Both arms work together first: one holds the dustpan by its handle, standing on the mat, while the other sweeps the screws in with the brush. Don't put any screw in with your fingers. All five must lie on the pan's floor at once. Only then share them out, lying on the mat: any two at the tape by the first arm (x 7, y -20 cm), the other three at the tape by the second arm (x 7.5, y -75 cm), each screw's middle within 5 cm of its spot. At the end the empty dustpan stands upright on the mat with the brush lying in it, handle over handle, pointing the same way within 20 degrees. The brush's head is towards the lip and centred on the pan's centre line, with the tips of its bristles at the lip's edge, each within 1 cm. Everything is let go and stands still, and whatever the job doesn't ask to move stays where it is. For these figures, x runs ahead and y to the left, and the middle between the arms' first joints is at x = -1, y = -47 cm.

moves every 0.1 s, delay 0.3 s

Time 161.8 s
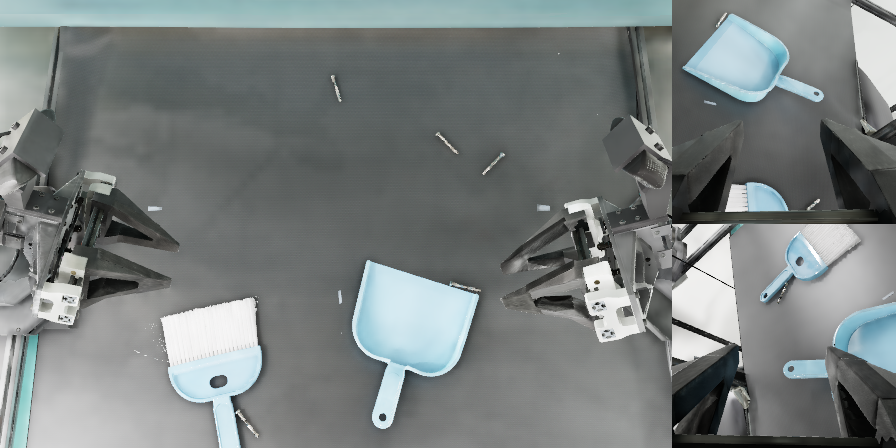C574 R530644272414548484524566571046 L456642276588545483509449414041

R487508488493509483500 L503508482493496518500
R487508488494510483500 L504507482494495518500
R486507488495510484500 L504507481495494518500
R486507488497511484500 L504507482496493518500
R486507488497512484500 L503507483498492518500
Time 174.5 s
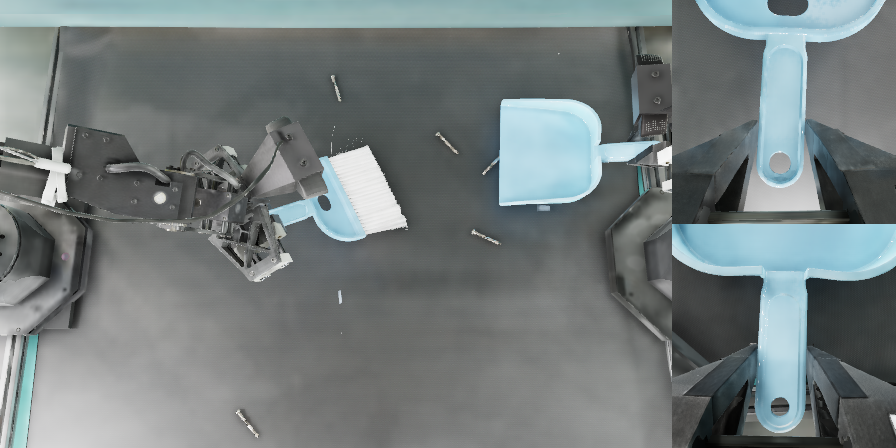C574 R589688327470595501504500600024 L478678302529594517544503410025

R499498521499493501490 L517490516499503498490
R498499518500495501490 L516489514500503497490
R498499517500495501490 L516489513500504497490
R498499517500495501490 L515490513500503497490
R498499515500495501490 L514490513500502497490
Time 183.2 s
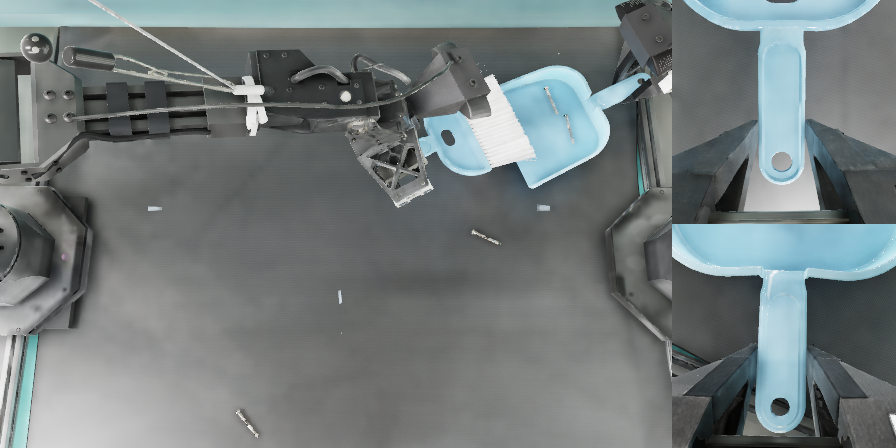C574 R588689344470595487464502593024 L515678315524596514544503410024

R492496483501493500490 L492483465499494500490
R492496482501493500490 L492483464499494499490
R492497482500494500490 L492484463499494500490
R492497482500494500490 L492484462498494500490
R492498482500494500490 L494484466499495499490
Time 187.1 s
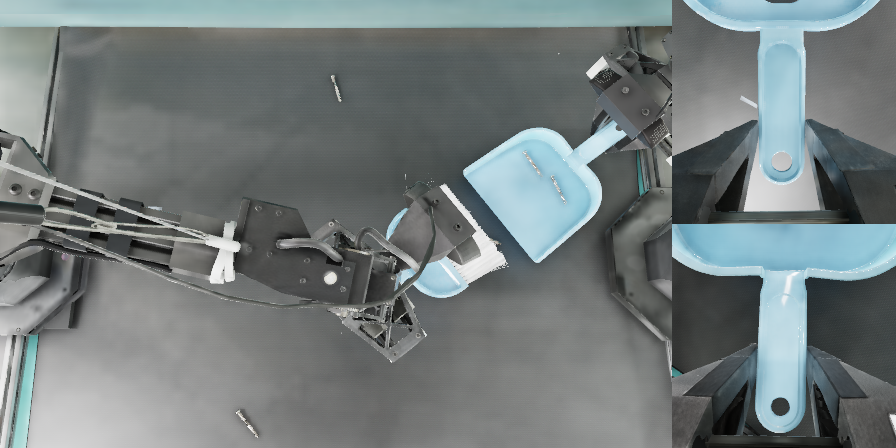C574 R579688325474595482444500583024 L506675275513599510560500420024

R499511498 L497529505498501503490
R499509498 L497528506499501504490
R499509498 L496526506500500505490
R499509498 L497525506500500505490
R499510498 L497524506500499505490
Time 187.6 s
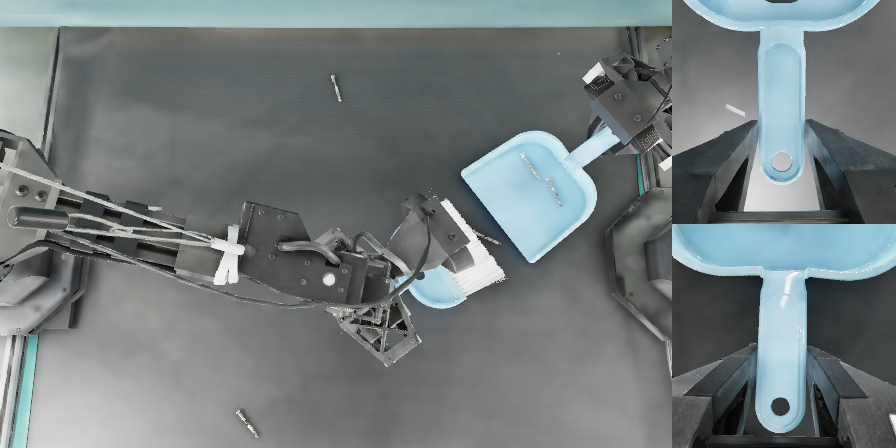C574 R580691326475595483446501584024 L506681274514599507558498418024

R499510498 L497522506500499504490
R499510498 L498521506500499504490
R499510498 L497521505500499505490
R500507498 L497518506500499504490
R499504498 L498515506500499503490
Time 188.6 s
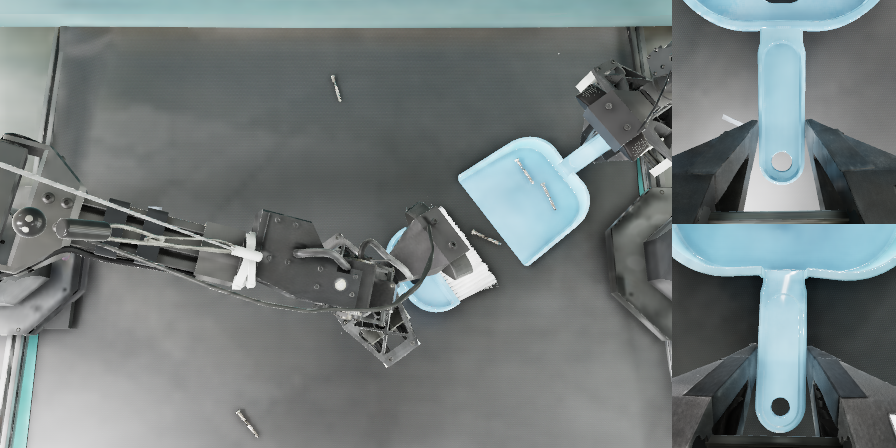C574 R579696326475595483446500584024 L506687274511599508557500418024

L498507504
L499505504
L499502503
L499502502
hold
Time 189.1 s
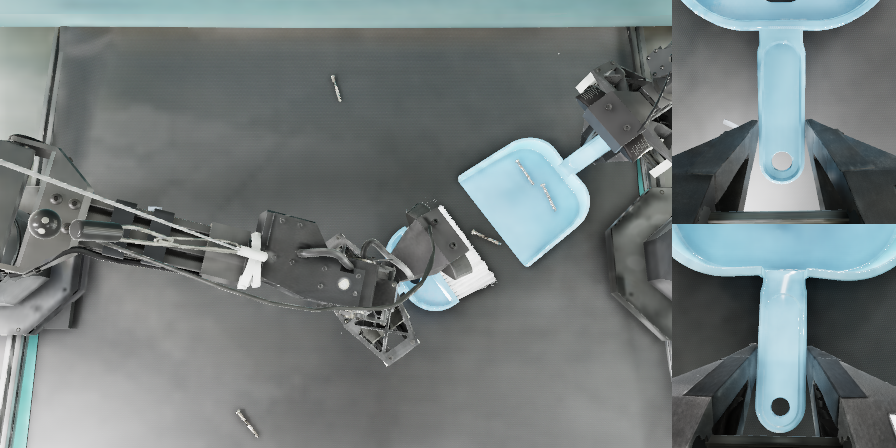C574 R580697325475595483445501584024 L506689275509599507557501418024

hold
hold
L499499498
L499500498
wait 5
L509501503
L518502508
L526502511
L531500516
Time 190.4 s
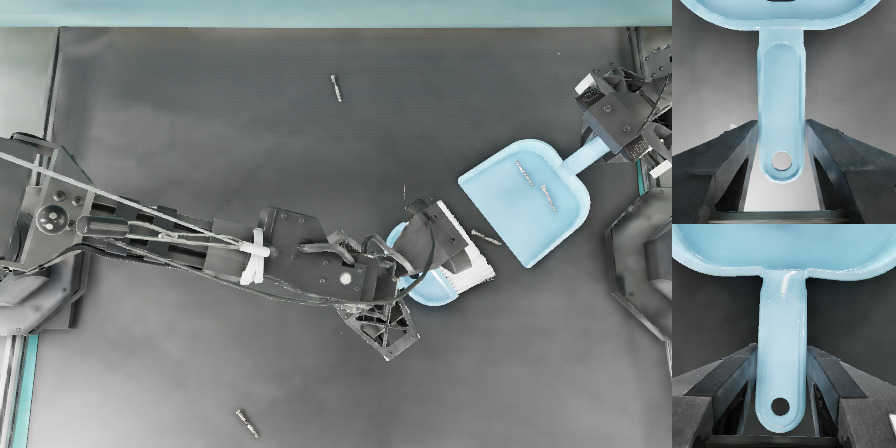C574 R579697325475595482445501583024 L506690276508599508558501419024

R500501500 L531499519
L531498520
L530498520
L532498522
L532496527500499497490
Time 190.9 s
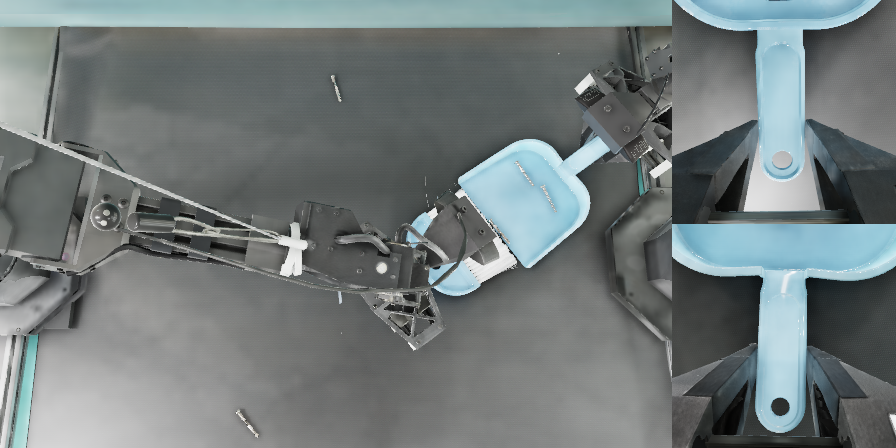C574 R580697325475595483445501583024 L514693279506600508558503418024

L530496525
L530494521
L529495519
R501501500 L520495514
L513493509500500497490
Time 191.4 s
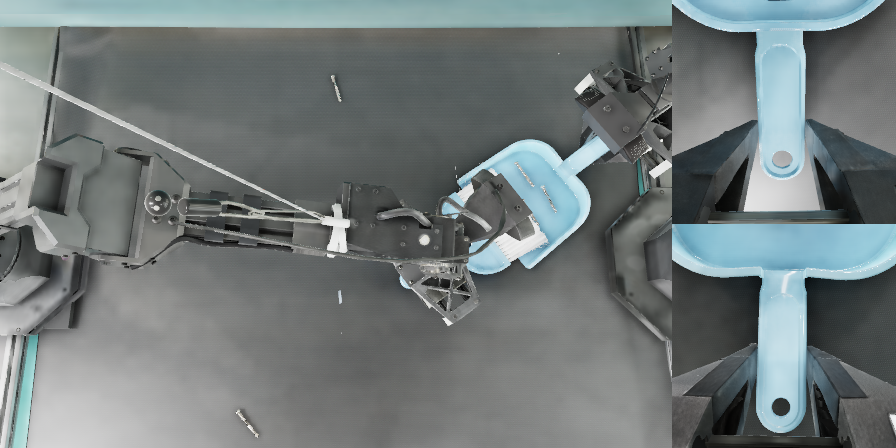C574 R579697325475595482445501583024 L526695287506600508558503419024

R500501500 L505477504499500497490
L502462500499500497490
L501454500500500496490
R500497500 L493449493500501495490
R500493500 L485449487500501494490
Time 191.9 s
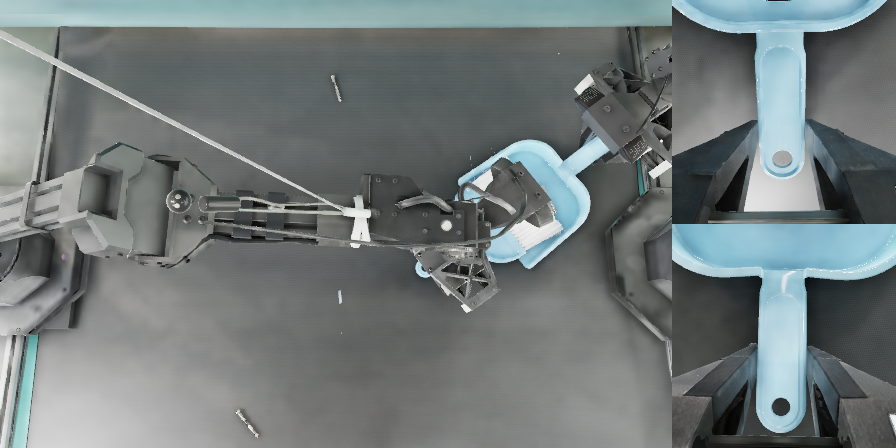C574 R579697325475595482445501584024 L528695290503600508558505419024

R500490500 L478453481500501494490
R500481502 L474464474500501495490
R499473504 L471472472499501496490
R489477496502501501490 L469479474499502497490
R479486487502502501490 L468483476498503498490
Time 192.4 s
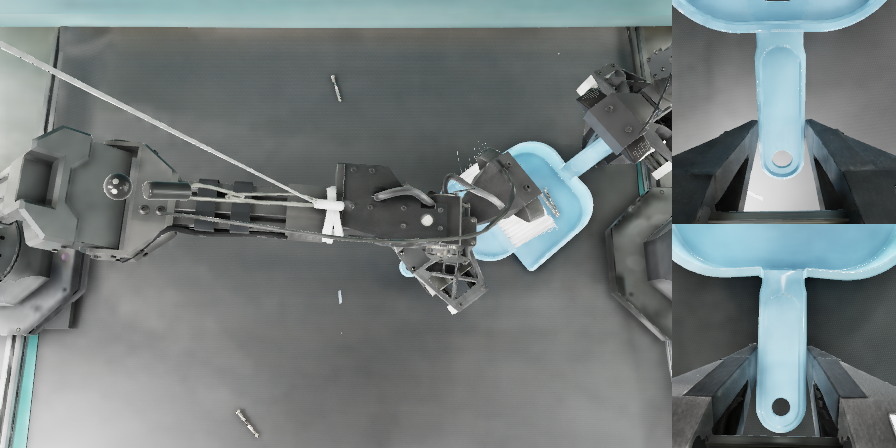C574 R580695324476595481445503583024 L520682286505600508559504419024

R472493480502502500490 L468485478497504499490
R471496476 L467486477497504499490
R471497475501502501490 L467487477497503499490
R471498476501502501490 L467487476497503500490
R471498476501503501490 L467489476497503500490
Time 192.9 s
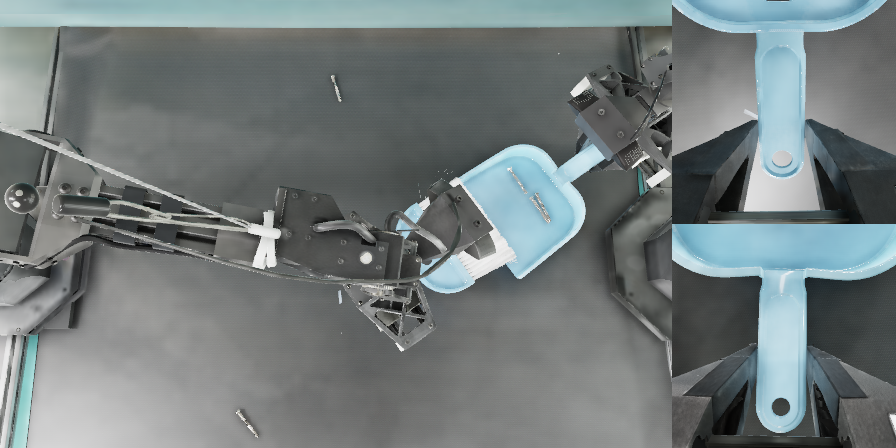C574 R572689318476595482448502585024 L505679276502600506556504417024

R470497475 L466490476497504500490
R471497475501502501490 L466490476497504500490
R470497475501502501490 L466491477497503501490
R469497476502503501490 L466492477497503501490
R467495477502502502490 L466492477497504501490
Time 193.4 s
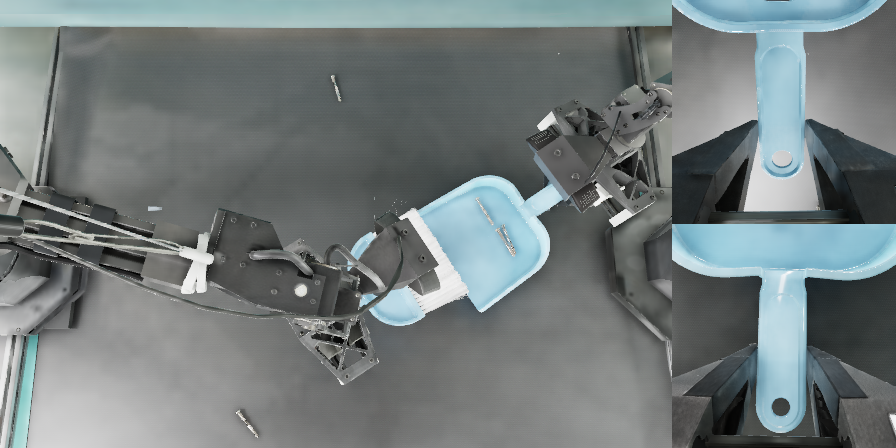C574 R561689306476596483451503587024 L489678267499600503552503415024

R465494478502502502490 L466493476497504501490
R464493478502502502490 L466493476497503501490
R463493477502502503490 L465495476497503502490
R463493477502501503490 L465495477497503502490
R463493477502501503490 L465495477497504502490
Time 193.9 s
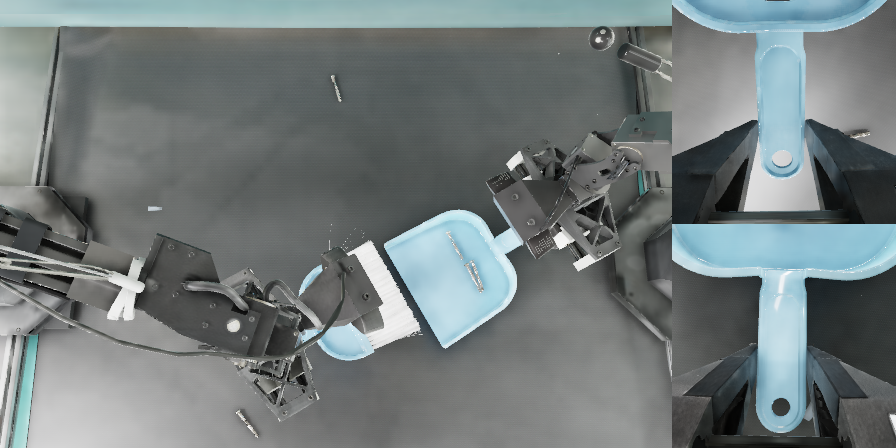C574 R550690294478596484456504590024 L474677258495600501549503413024

R462493476502501503490 L465496477497504502490
R461492475501502504490 L465497476497504502490
R461492474501502504490 L465497476498503502490
R460491474501502504490 L465497477498503502490
R461491474501502504490 L464497477497504503490
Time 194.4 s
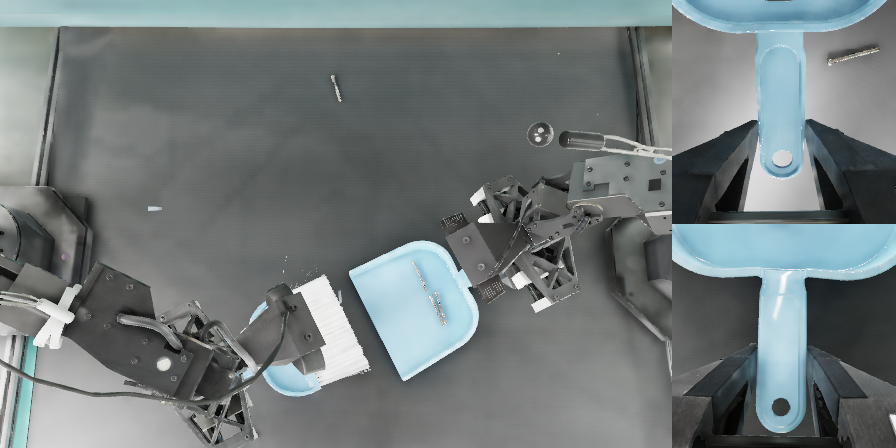C574 R538690283478597486459504591024 L458676249491600498545503411024

R461491473501502504490 L464497477497504503490
R460490473501502504490 L464498477498503503490
R460490473501502504490 L463498477498504503490
R460489472500502504490 L464499477498504504490
R463489474500502504490 L466498478498503504490
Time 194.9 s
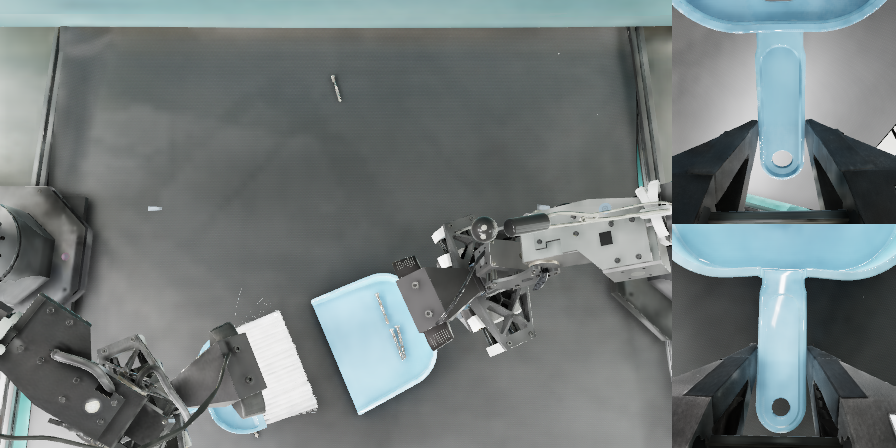C574 R527690273478597488463503593024 L444675241487599496541502409024

R466489476500501504490 L470499481498503503490
R470488480500501505490 L475500485498503503490
R478488487500500505490 L484500491
R480488490500500505490 L488500492
R480487491500501505490 L489500492
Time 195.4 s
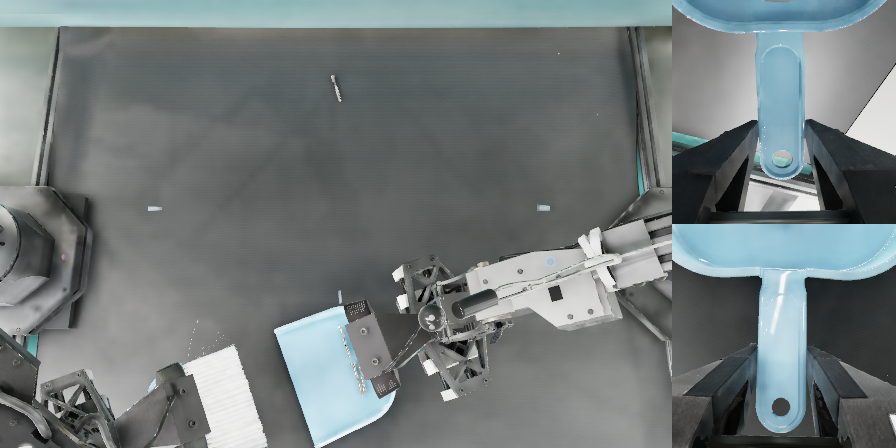C574 R515691261479597490467503594024 L429674232482598495537502407024

R480488490499501504490 L488500491499501501490
R481487491499500505490 L489500492
R483487491499501505490 L491500493
R483486492499501505490 L491500493499501501490
R483486491499500504490 L491500492
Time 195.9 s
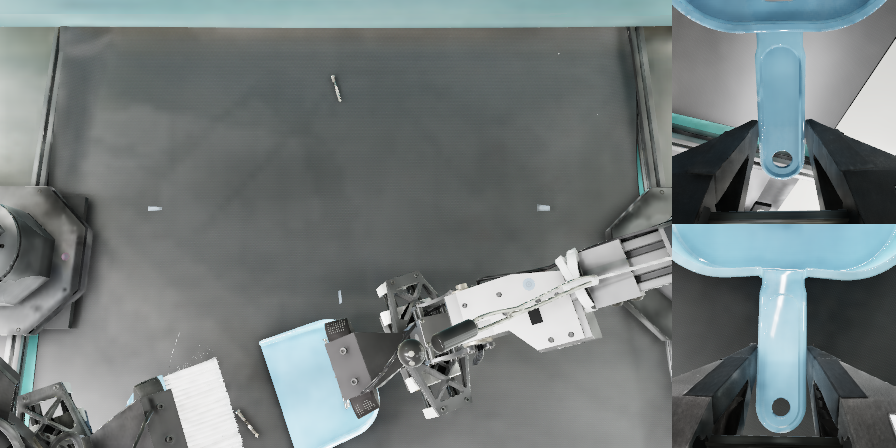C574 R511691258479597490468502595024 L425674229480598495536502407024

R483486492500500504490 L491500493499501502490
R486486494500500505490 L494500495
R488486496499500505490 L497500497
R489486497499500505490 L499500498
R489487498499500505490 L499500498
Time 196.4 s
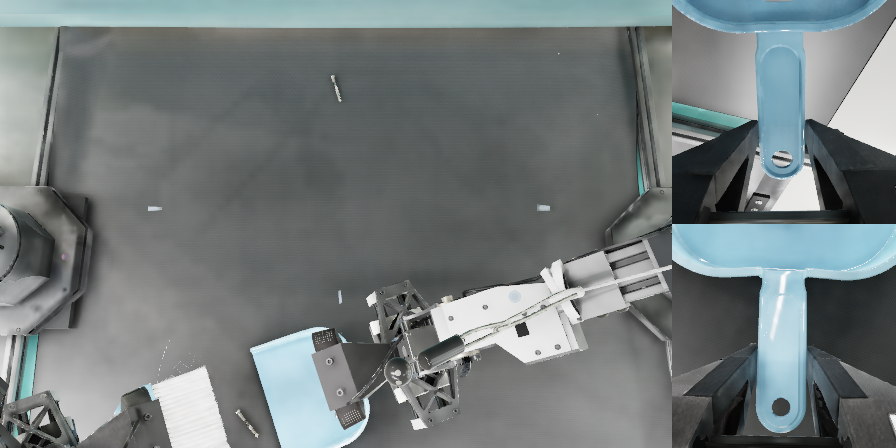C574 R508691256479597491469502595024 L422674227479598494535502406024

R489487498499500505490 L499500498
R489487498499500505490
R491488499499500504490
R494491499499500503490
R496492500
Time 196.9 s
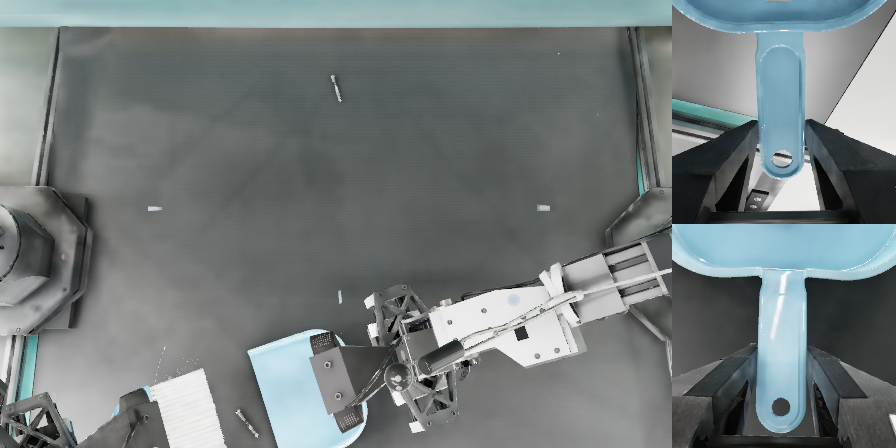C574 R507690255478597491469502595024 L421674227479598493535501406024

R498494500
R498495501
R499498500
hold
hold
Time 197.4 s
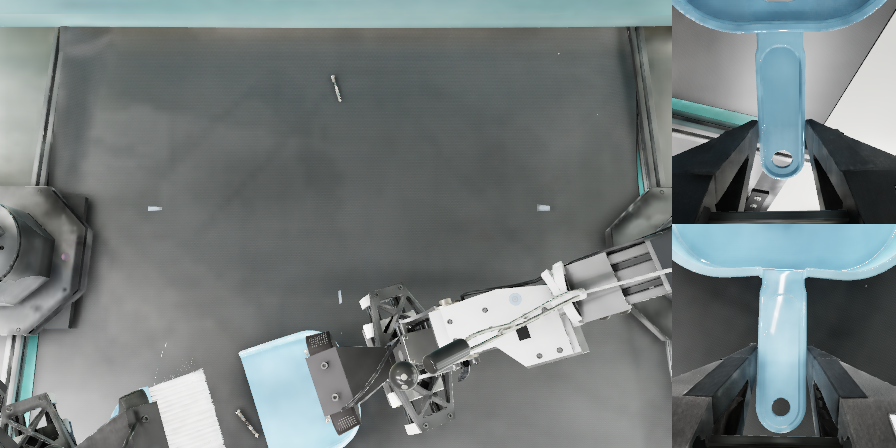C574 R505688255475596490468502595024 L421674227479597494535502406024

hold
R500508501 L503508500498500499490
R500514501501501501490 L504515500496499499490
R501519501 L505519501495499500490
R504522501 L504518504496498501490
R507523501501501497490 L503515505
R507521501500501496490 L501514505
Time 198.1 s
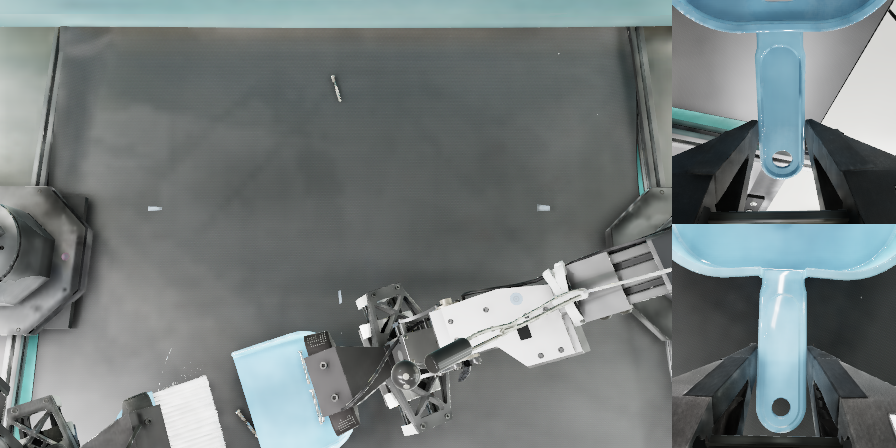C574 R504687254472595490468501595024 L422676225480597490534498406024

R507521501501501496490 L500513505
R508521501501500496490 L500513505
R508521500501500497490 L500512506
R508521501500500496490 L500512505
R508518501501500496490 L500509505
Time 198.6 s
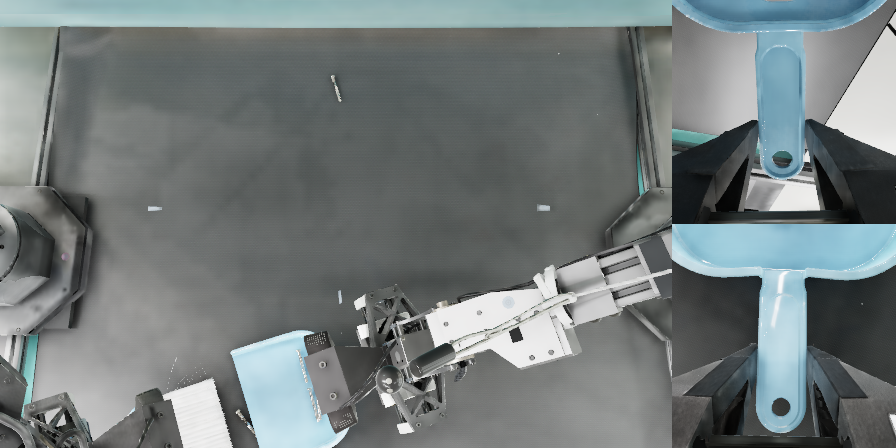C574 R503691255471595490469501595024 L423681225480597487535495406024

R508515501501500496490 L500506505
R508514500501500496490 L500504506
R508513501501501497490 L500504506
R508513501501500497490 L500504506
R507512501501500497490 L500504506
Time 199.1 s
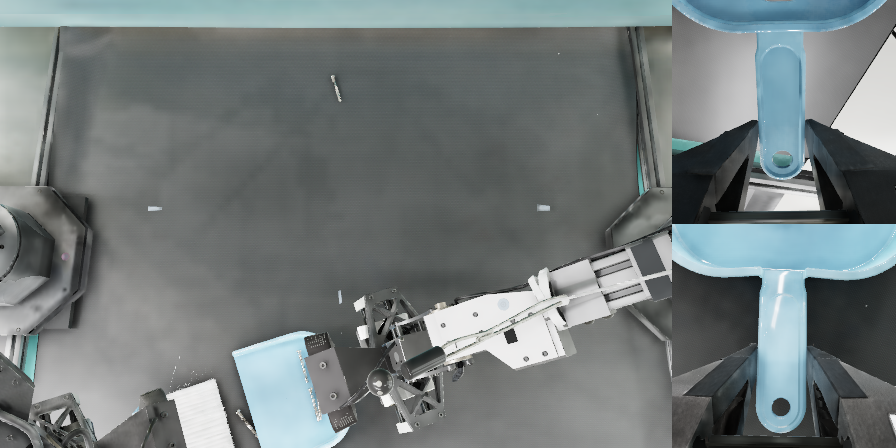C574 R503694255471595490469501595024 L423684225480597487535495407024

R506510500500500497490 L501503505
R505506500 L502501503
R503504500 L500501502
R502502500
R502502500
R502501500
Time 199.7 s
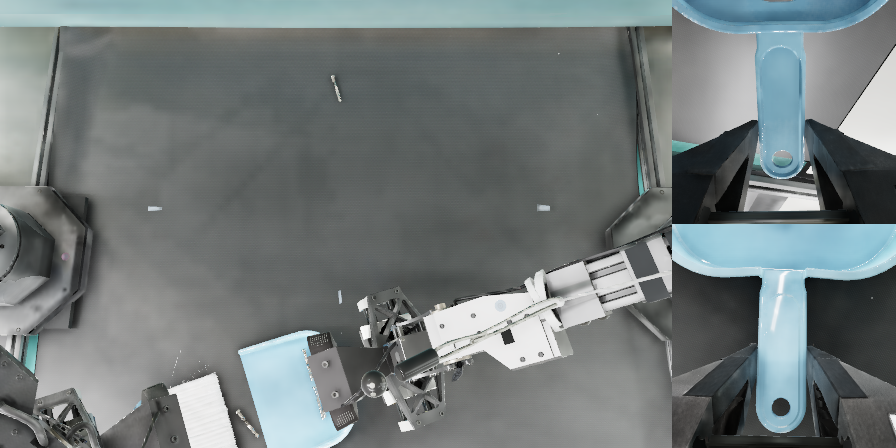C574 R504696255473596490470501595024 L423685226479597487536496407024

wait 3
L510501502
L519502505
L528503508
L532501508
L533500507
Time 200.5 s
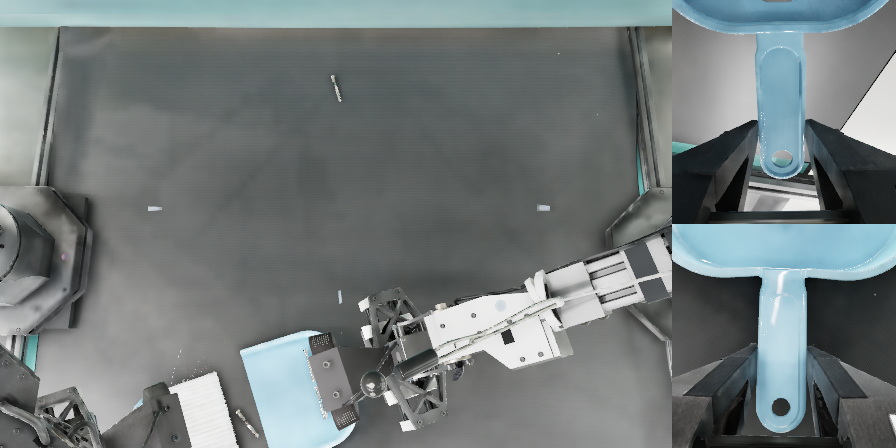C574 R505697255474596490470501595024 L424686228478597488535497406024

R500500500 L532500505
L533501506
R499501500 L534501507
L534500507
L533498507
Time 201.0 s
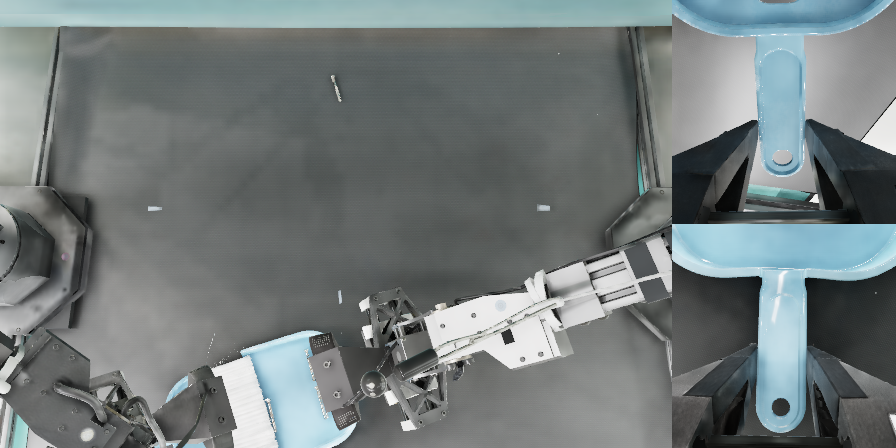C574 R505697255474596490469501595024 L435688232478597488536497407024

L523498503
L514498501
L505483498
R498499500 L501468497
R499500500 L500459495
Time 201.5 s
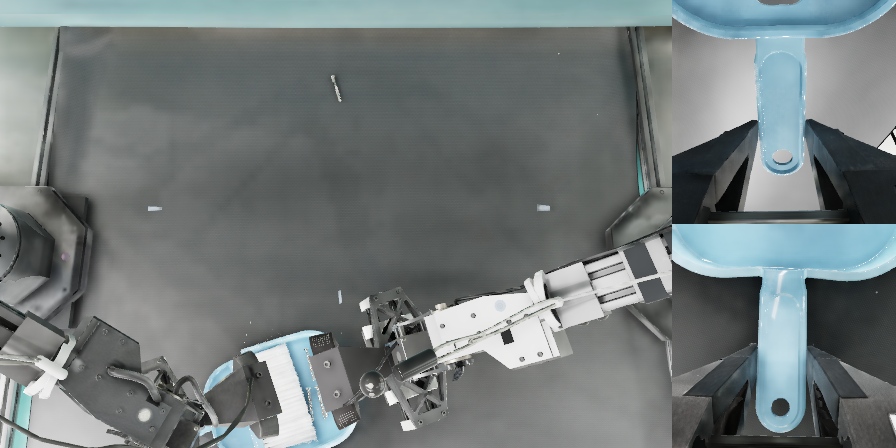C574 R505697255474596490470501595024 L444689235478597488536497407024

R500497500 L489460491499500497490
R499493500 L478465486499500497490
R499490500 L470468483498502497490
R499479500 L465477483498502498490
R497468499 L461485484
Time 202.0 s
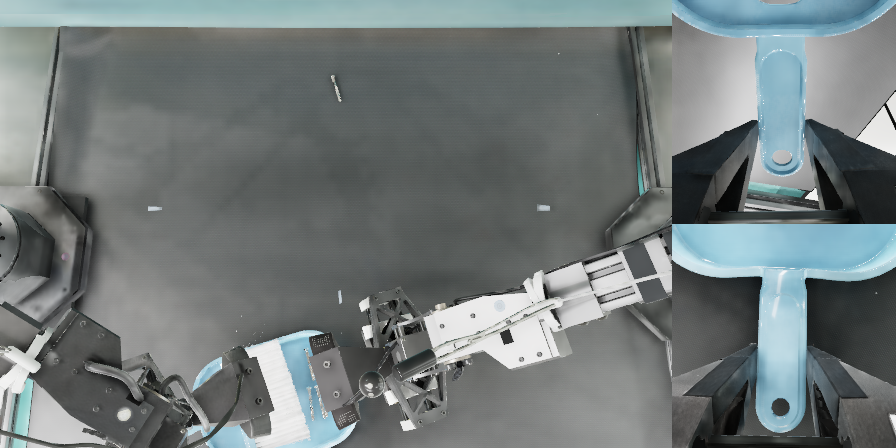C574 R505697255474596491470501595024 L441678234478597489538498407024

R498470511 L476491503
R500477523500502503490 L491495521499502500490
R504485534500503503490 L505497535499502501490
R508491540500504501490 L509498539
R508491541499504502490 L509498540499501501490
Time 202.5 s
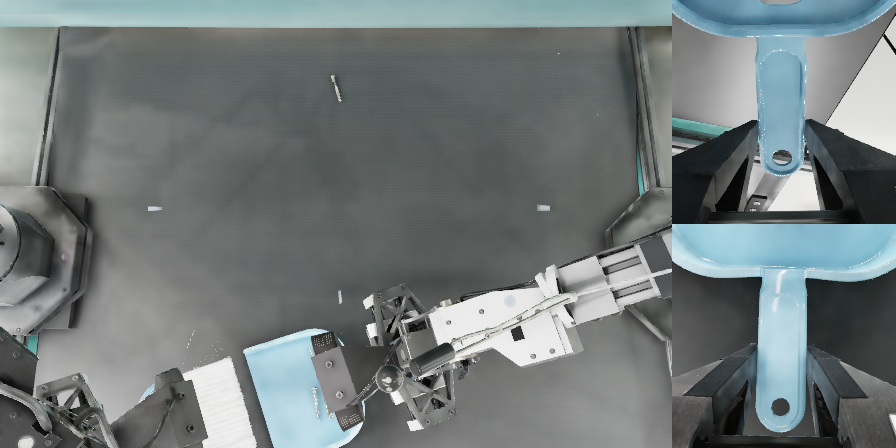C574 R507692257476597491468501595024 L429672232478597488535497406024

R509492539499503502490 L508498539499501501490
R509492538499503502490 L508498540499501501490
R508493537499503501490 L507499539499502501490
R509493538500504501490 L507499539499502501490
R509493538500504501490 L508499539
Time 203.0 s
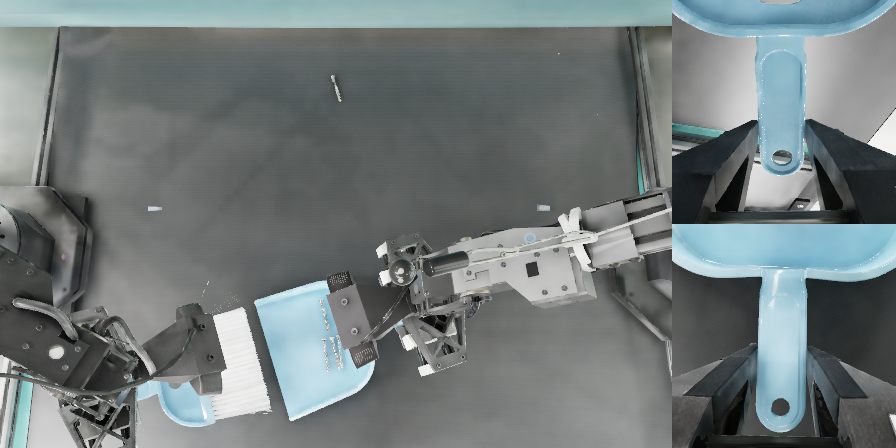C574 R511690271475597491470501596024 L432672248476596488533497406024

R510494538500504501490 L508498539500501502490
R510494538499503501490 L508499539
R510494538499503501490 L508500539500502502490
R511495538500504501490 L508500539
R511495537500504501490 L508501540499501502490
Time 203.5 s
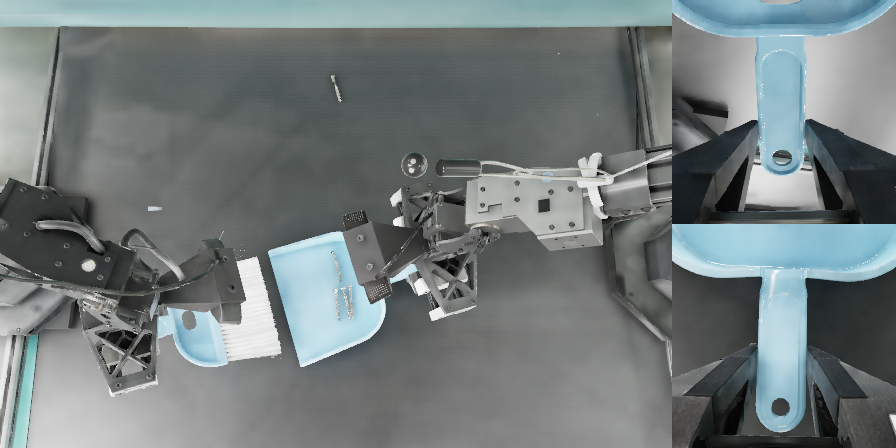C574 R515690288475596492473501596024 L436673267473595488530497405024

R511496537500504501490 L509500540499501502490
R511496538499504501490 L510500539500502502490
R511495537499504501490 L512498539
R512496537499503500490 L513498539500502501490
R511495537500503500490 L513498540
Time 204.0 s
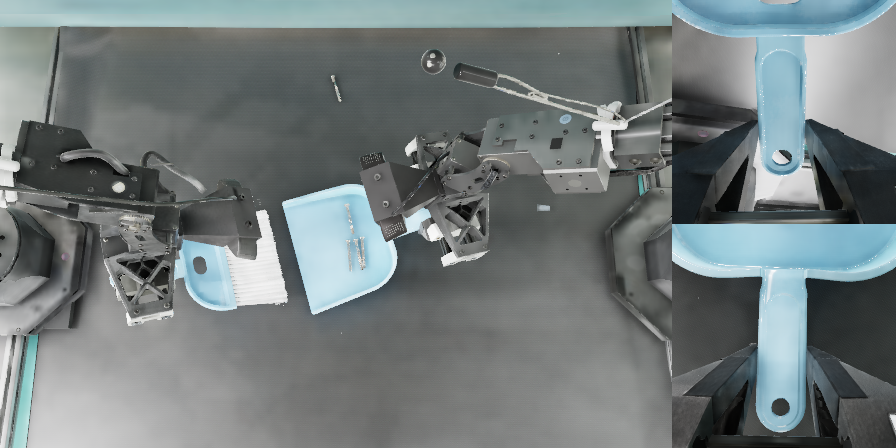C574 R519689303474596493476501597024 L438674284469594488527497404024

R510495537500504501490 L513499540500501501490
R509495538500504501490 L514499541500501500490
R508495539500504501490 L514498541500502500490
R507495539500503501490 L513498541500502501490
R508496539499503501490 L513498541
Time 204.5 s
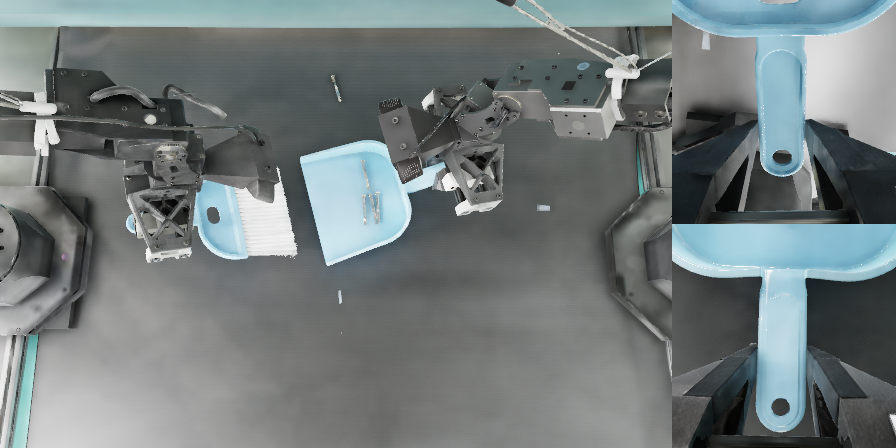C574 R525689318475597493478501598024 L441674301466593489525497403024

R508496539499503501490 L513498541500502500490
R508497539499504500490 L512497542500502500490
R508496539500504501490 L512497542500502501490
R507496539500503501490 L512497542
R508496539500503501490 L513497542501501500490
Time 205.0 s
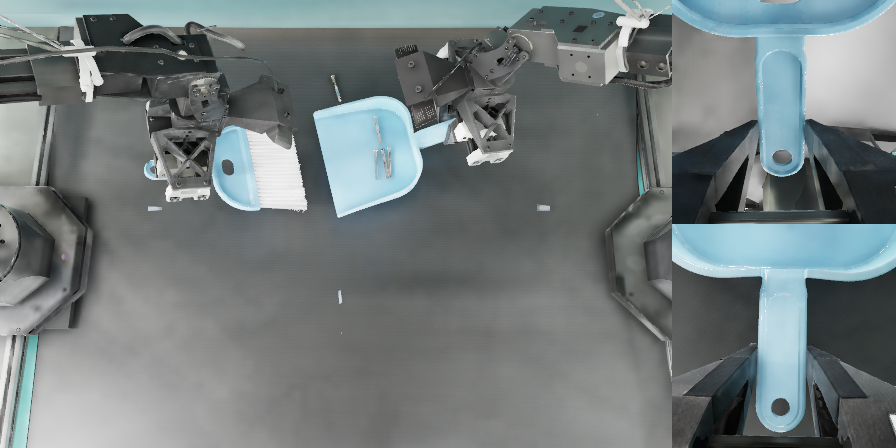C574 R529688334474596494481501598024 L445675318463592489522497402024

R505496527 L509497528
R504496524 L509497525501501500490
R503496523499502501490 L510496524
R505496525 L509496526500502500490
R503496519 L507495520
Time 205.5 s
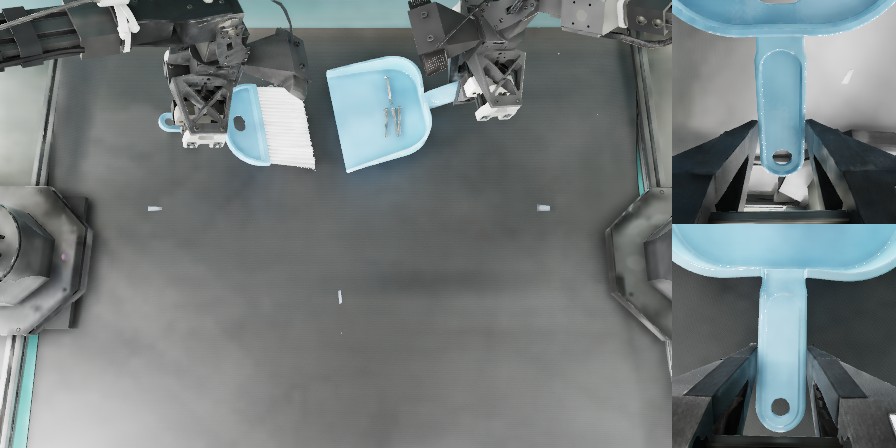C574 R532688346474597495483501599024 L447675331461591489521497402024

R502496516 L506495516
R501496515500502501490 L507495515
R501496515 L507496515
R502496514 L506495514
R502496513 L505495513
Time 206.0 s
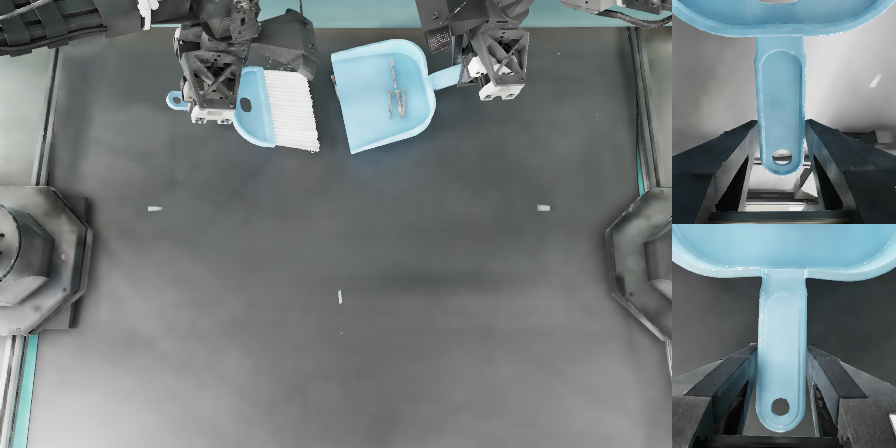C574 R534688352474597494484502599024 L449676339459591489519497402024

R502496513 L506495512
R501496513 L505495512501501499490
R501496513 L505494511
R501496510 L505494509
R500496507 L505494506
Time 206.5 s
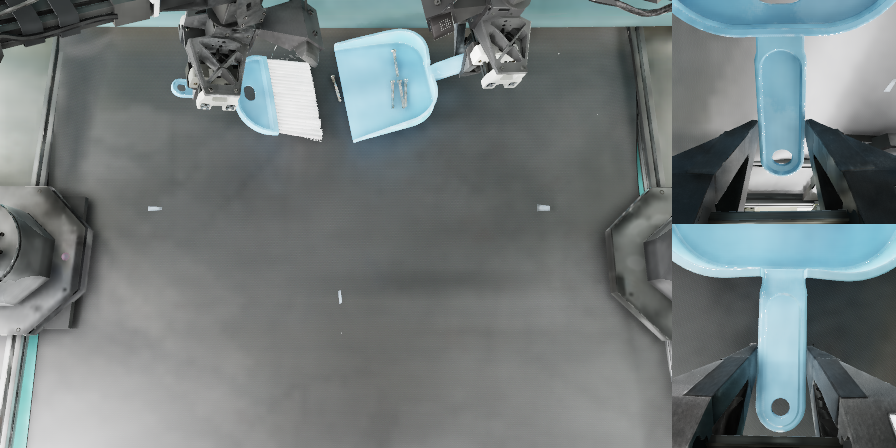C574 R535688356475597494485502599024 L450676343459590489519497402024

R499496505 L504494504
R499496505 L504494504
R500497504 L503495503
R500498502 L503495503
L502497502
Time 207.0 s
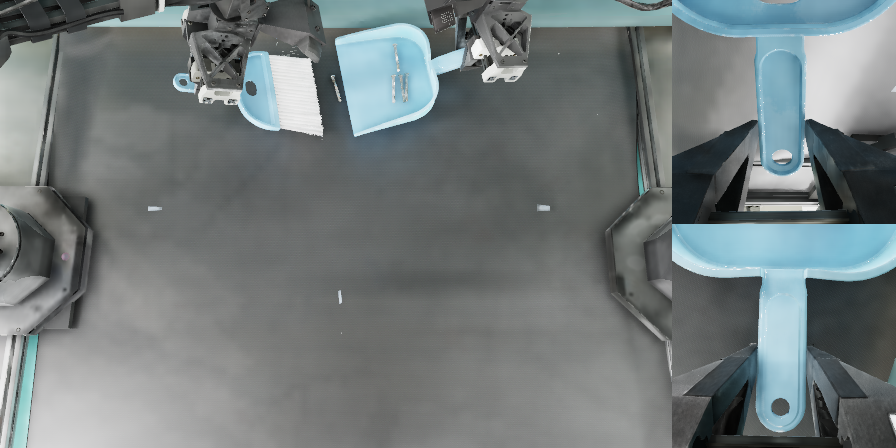C574 R535687358474596494485502599024 L451676345458590489518497402024

L501497501
hold
hold
hold
hold
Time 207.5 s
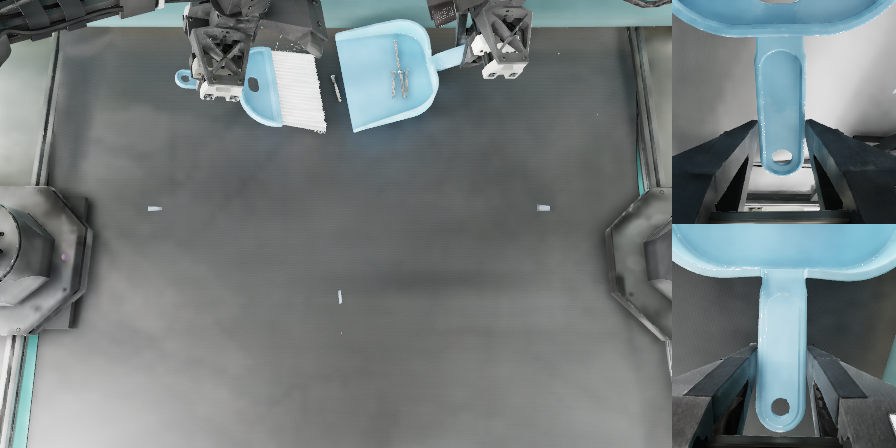C574 R535687359474596494486502599024 L452675345459591490518497402024

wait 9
R500507500501501498490 L500510501502500497490
R500513501501501497490 L500516501504500493490
R500517500501501496490 L499521500504499493490
R500517497500500496490 L497519499503499495490
R499516496 L496517499500499498490
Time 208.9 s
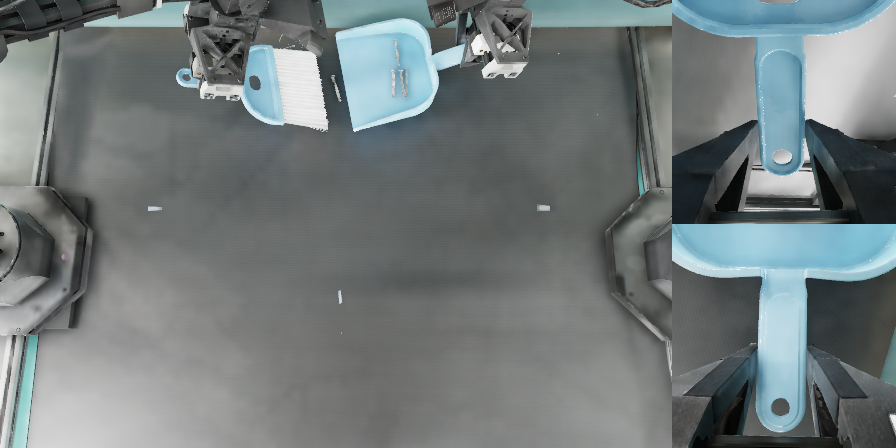C574 R536687359474596496486501599024 L452676346462592492517498402024

R499516495 L497514498
R500516494 L497512499498498502490
R500515493 L496514499498498503490
R500516492 L497515498497499504490
R500516492 L497516499497499504490
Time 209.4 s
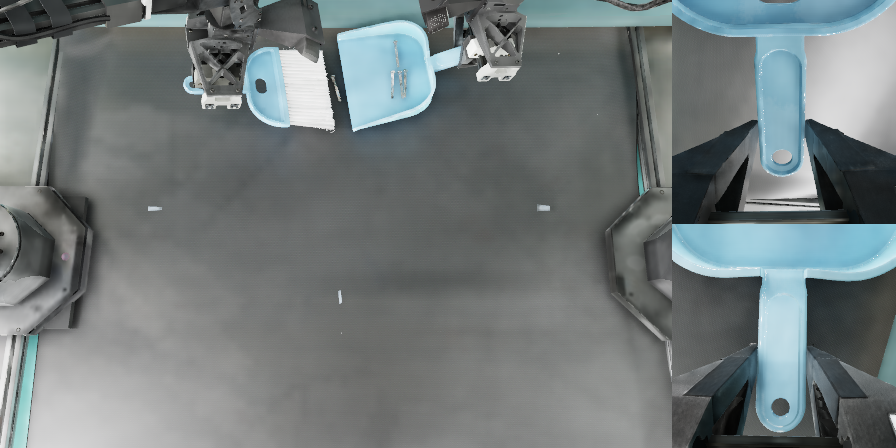C574 R536691361476597498488499599024 L453680346469595496517501401024

R500513492 L498514499498499503490
R500510492 L498510499498499502490
R500508492 L498508499
R500507493 L498508499
R500506494 L498508500
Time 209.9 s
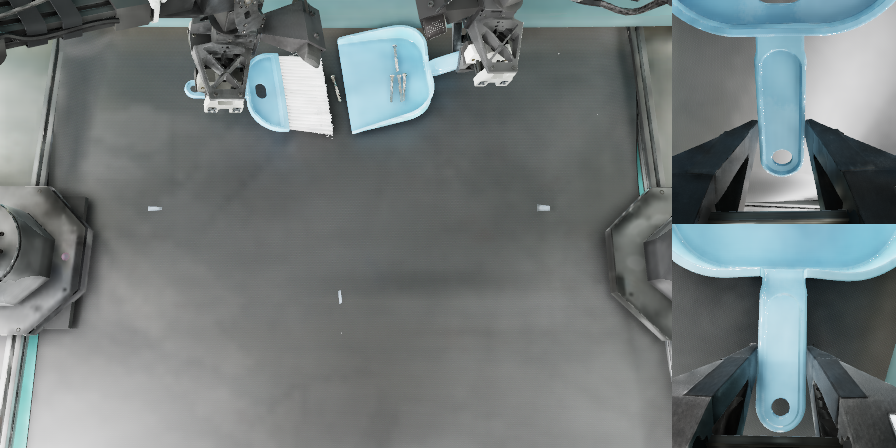C574 R536695361476597498488499599024 L453683346467594494517500401024

R500504496 L498508500
R501502498 L498506500
R500501498 L499503500
R500501498 L499502499
L500502500
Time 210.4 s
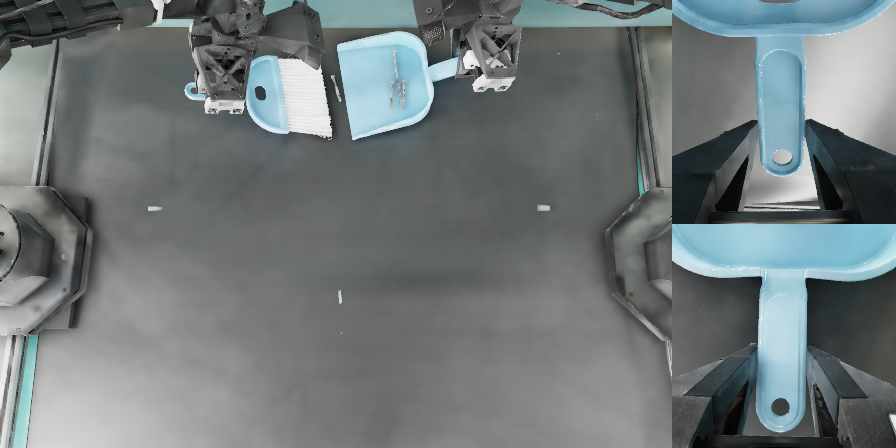C574 R536696360477597497487501599024 L452684346466594493518499402024

hold
hold
hold
hold
hold
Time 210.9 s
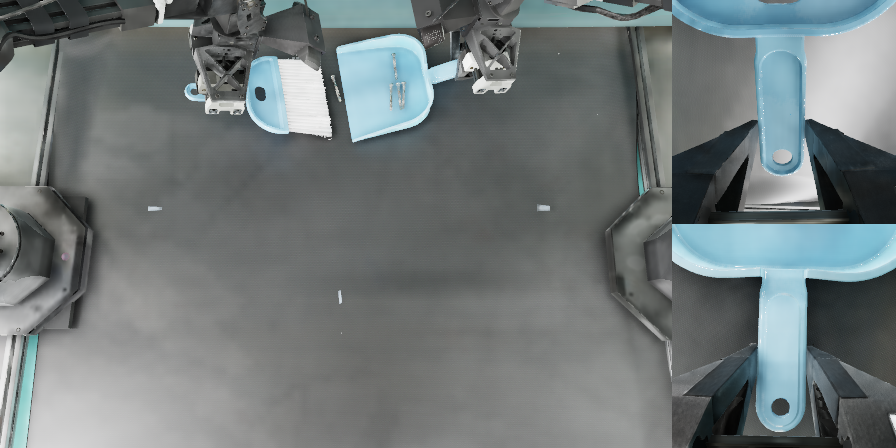C574 R535697359477597496487501599024 L452685346465594492518499402024

L509502500
L518504501
L525504501
R500501501 L529502501
L530501500
L531501500
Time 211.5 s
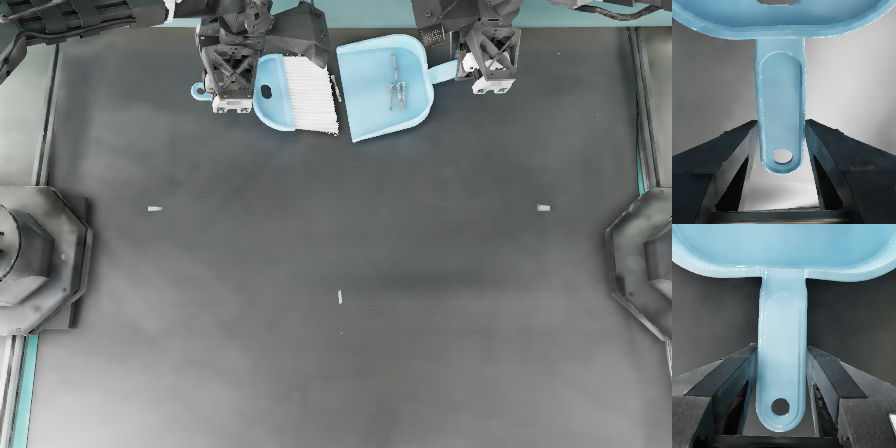C574 R535697359477597496487501599024 L455686347465593492519498402024

L531501500
L531500500
R500500501 L522499499
L512498498
R500501501 L503482497
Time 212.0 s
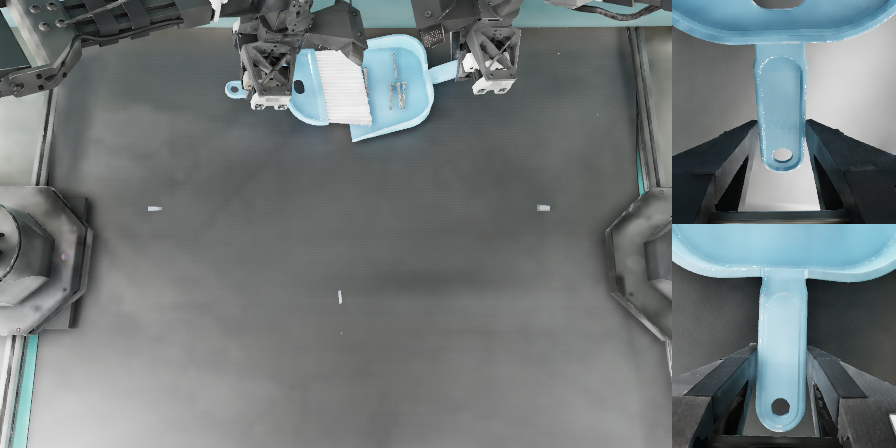C574 R536697359478597496487501599024 L468689349465593492519498402024

L498467496
L497458496
R500497500 L488457495502501498490
R499493500 L477461494502501498490
R500490500 L468465493
